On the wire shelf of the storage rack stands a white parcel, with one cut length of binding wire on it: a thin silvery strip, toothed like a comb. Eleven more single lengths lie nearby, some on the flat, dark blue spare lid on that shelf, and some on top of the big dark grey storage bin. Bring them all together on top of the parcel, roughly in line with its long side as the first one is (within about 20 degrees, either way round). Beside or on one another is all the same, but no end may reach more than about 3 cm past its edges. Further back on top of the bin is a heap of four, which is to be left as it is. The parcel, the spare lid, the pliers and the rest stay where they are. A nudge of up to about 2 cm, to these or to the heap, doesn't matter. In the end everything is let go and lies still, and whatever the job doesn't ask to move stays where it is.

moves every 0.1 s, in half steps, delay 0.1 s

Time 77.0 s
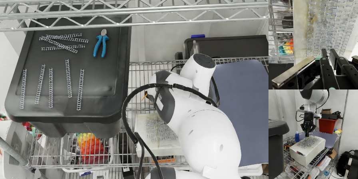C557 R517750374473596492512495401012e522630274

R504534542509492504490
R503526541509494504490
R501516540510496503490
R502510538510496503490
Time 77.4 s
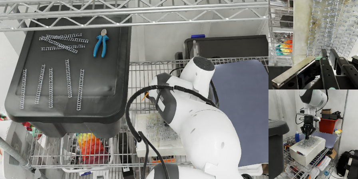C557 R517755375472596491515495401012e523634276

R502506538510498503490
R501506537510498503490
R502506536510498503490
R502506536510498503490
R501506530508498503490
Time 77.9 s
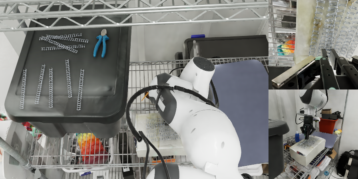C557 R517756376472596493515497401012e523634277

R501506520
R501504513
R501500506
hold
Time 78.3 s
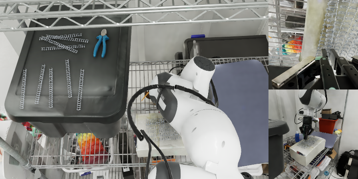C557 R517757379471596495516500401012e524636278

R500496497
R499496494
R499498494
R499498494
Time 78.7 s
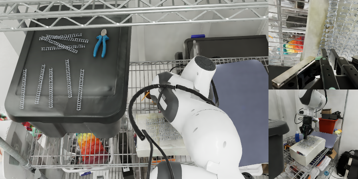C557 R518757380471596495516500401012e524637278

R499498494
R499498494
R499498494
R499498494
R499498494500500500520
R499498494500500500520
R499498494500500500520
R498498496500500500511
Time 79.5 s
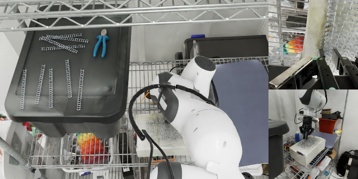C557 R518757380471596495516500401025e524637278

R498496496
R500496497
R500496497
hold
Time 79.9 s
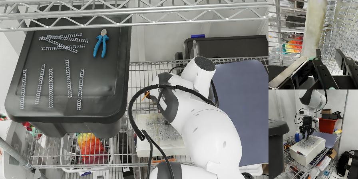C557 R517757379471596495516500401032e524636278

hold
hold
hold
hold
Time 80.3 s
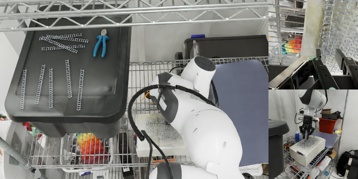C557 R517756379471596495516500401032e524635277

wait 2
R500478503
R500456503
R499414502500508500500
R500378497497516500500
R497346490494532501500
R497326483493546500500
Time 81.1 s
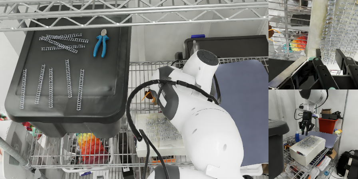C557 R518745382471596499512503401032e522631274

R491318481493558500500
R486320478491566499500
R456334479490572500500
R429350482490574500500
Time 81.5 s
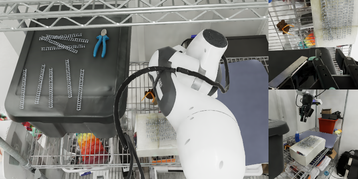C557 R517718383471595508484504401032e517619265

R389388487490576500500
R360418494492576501500
R341456503493576500500
R337482509496578499500
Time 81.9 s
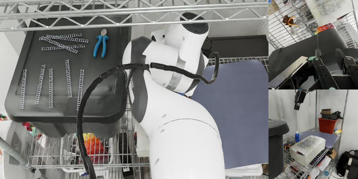C557 R500699383474595516450501413032e508611256

R339500513497578498500
R346506516496578495500
R350506518497578493500
R351502524499578494500
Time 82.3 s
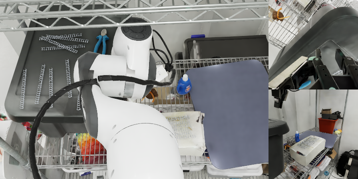C557 R472698385480595523422498438032e499609254

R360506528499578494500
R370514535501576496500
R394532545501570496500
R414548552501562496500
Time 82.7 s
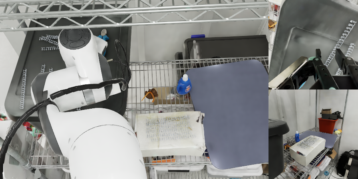C557 R449698384490596527404498471032e491610255

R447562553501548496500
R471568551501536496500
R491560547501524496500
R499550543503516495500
